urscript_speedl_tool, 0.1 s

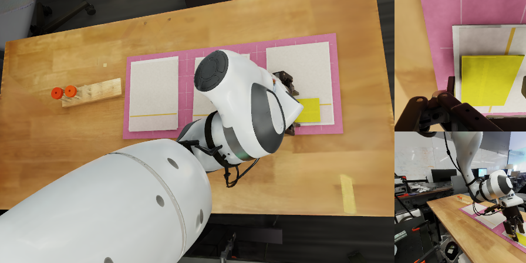R 66 688 156, 43 90 0, 2 -1 100, 73. Camera 706, -26 95 16, 97 26 0

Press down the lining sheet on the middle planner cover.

speedl(in_tool([-0.008, 0.001, -0.045, 0.00, 0.00, 0.00]), a=5)
rq_move(35)
